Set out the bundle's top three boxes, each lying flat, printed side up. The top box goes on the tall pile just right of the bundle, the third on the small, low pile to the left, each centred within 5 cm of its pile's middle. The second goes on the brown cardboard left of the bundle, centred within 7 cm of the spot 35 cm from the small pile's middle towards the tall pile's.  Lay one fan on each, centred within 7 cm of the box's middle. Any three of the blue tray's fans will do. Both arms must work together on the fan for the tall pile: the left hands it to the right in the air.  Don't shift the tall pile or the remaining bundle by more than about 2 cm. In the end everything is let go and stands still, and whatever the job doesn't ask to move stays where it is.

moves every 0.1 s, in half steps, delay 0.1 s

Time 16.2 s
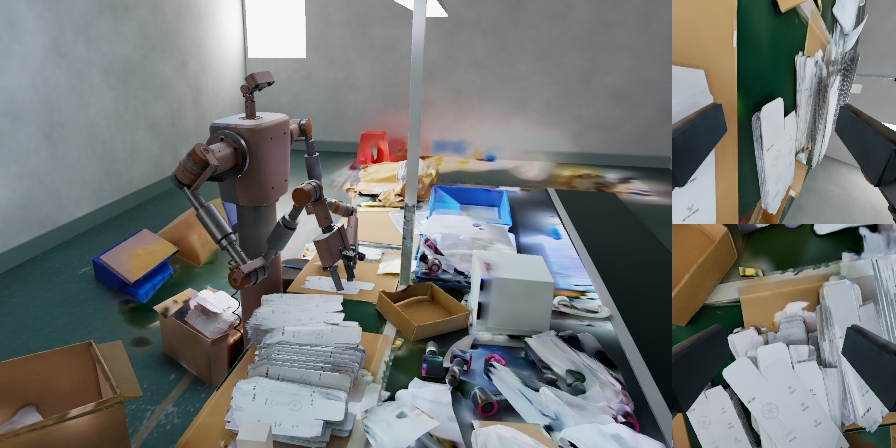C520 R505672592532594486459500409078e436669610 L507706675494548413496412452078e485683817

L475498479492498503500
L488500492
hold
hold
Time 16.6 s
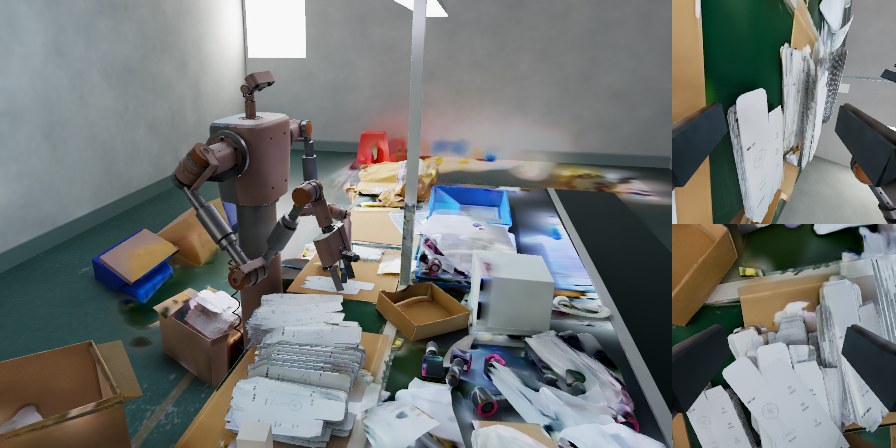C520 R505672592532594486459500409078e436669610 L504705672494545411497411455078e479685814

hold
L499514496498498501500
L497528491
L493542486497498499500
L492548479496498500500
L492540473
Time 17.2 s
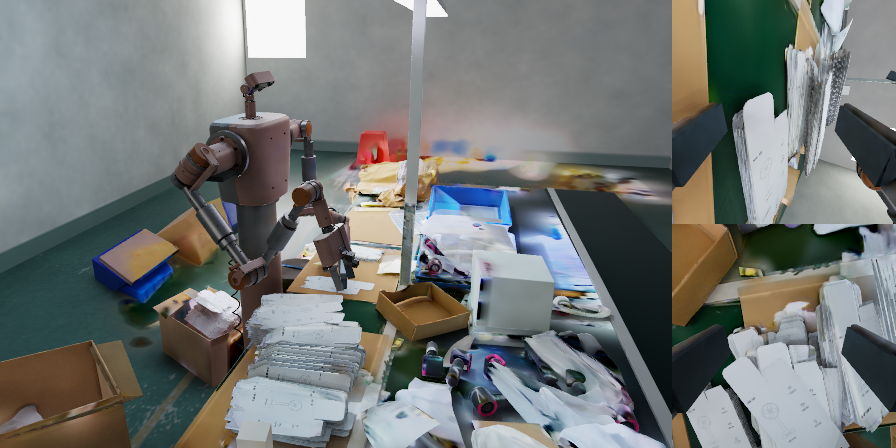C520 R505672592532594486459500409078e436669610 L503712669496542409497409458078e477686812

L495526468
L496512461
L497506458
L498504467
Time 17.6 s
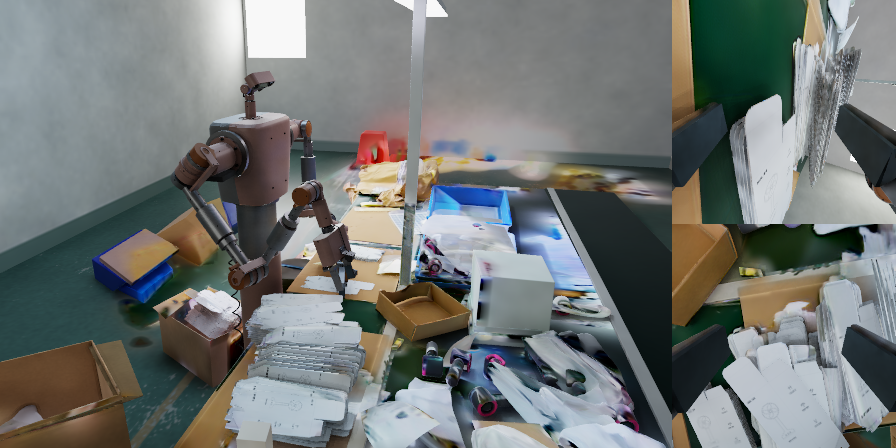C520 R505672592532594486459500409078e436669610 L502717662496542410498409458078e476685807

L499502475
L500500487498498501460
L499498496498498501460
L500498500500500500460
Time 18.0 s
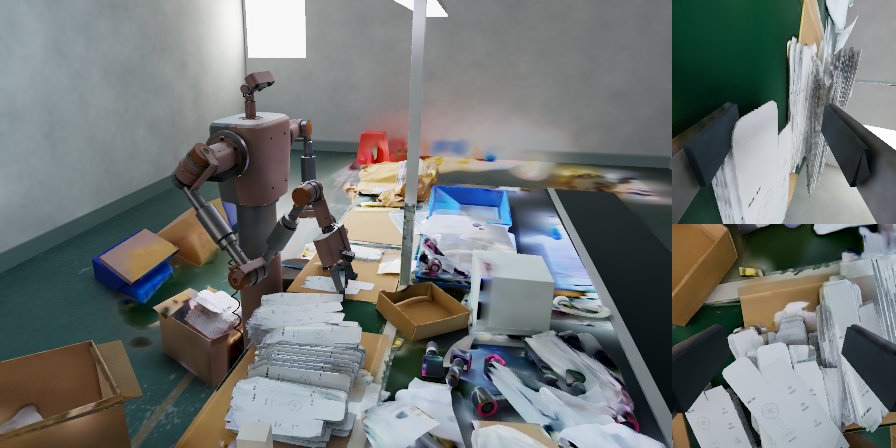C520 R505672592532594486459500409078e436669610 L502716658496541409498409459043e476685804

L500498500500500500460e512498504
L500496500500500500474
L500494500
L500492500
